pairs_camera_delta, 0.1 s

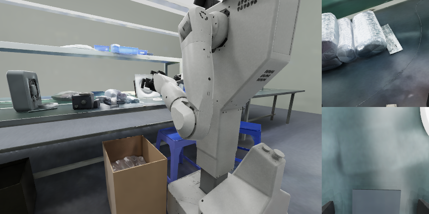R 84 -85 1334, -39 92 3, -32 -16 93, 71. L -102 -142 1006, -47 18 86, 88 21 43, 90. Camera 206, 0 -98 -20

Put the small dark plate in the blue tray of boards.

R: position x=+0 y=+9 z=+3 rotation rx=+0.0 ry=+0.1 rz=+0.1 grip=+1 | L: grip=-1
